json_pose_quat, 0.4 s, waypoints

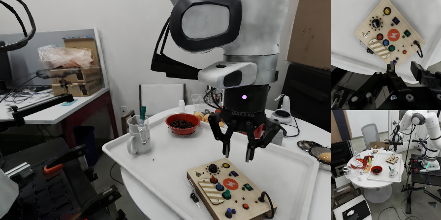R 448 -246 173, 0 -1 -100, 39 -92 1, 34. Camera 136 -378 417, 59 71 -39, 75 -66 -6
{"arm": {"position": [0.448, -0.246, 0.173], "rotation": [0.005, 0.980, 0.200, 0.000], "gripper": 0.034}}

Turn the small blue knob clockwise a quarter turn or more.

{"arm": {"position": [0.441, -0.241, 0.182], "rotation": [-0.002, 0.979, 0.202, 0.000]}}
